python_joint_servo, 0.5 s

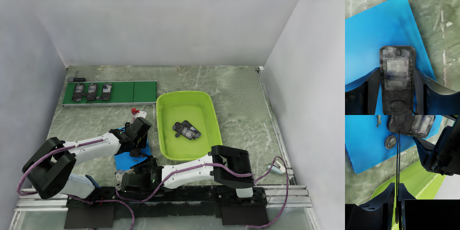R joints 89 110 69 -23 45 -32, 141 76 74, 72 29 -63, 60 21 78, 5. L joints -45 81 38 -16 -24 -30, 248 139 40, 63 -4 -77, -12 -99 -5, 46. Camera -184 8 942, 53 -3 -85, -2 -100 2
right.servo_j([1.553, 1.924, 1.198, -0.403, 0.791, -0.560])
right.gripper.move(0.005)
left.servo_j([-0.777, 1.415, 0.656, -0.276, -0.424, -0.517])
left.gripper.move(0.046)

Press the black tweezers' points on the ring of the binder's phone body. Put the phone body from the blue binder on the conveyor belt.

right.servo_j([1.690, 1.404, 0.992, -0.833, 0.830, -0.273])
right.gripper.move(0.000)
left.gripper.move(0.030)
